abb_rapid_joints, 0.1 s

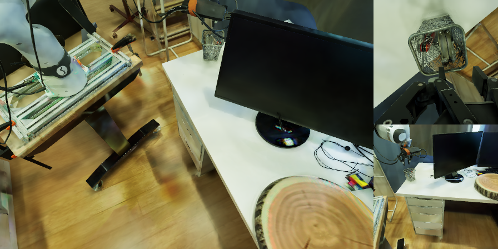R joints 35 19 26 -128 9 155 -60, 533 -265 189, 27 10 -96, -37 93 -1, 42. Camera -67 -695 733, 33 31 -89, 67 -74 -1
MoveAbsJ [34.6,18.6,26.3,-127.5,9.4,155.0,-60.3], vmax, fine, tool0;
g_MoveTo 41.7;

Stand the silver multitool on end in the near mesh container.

MoveAbsJ [35.0,17.9,26.0,-128.8,9.2,155.0,-58.9], vmax, fine, tool0;
